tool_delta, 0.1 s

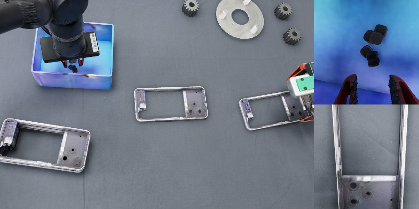R 441 622 256, -19 98 -3, -19 -1 98, 93. L -79 651 315, 0 100 0, 97 0 24, 24. Camera 696, 16 93 33, 99 -17 0

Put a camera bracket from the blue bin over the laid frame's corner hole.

R502500505500500500501 L500501506500500495499
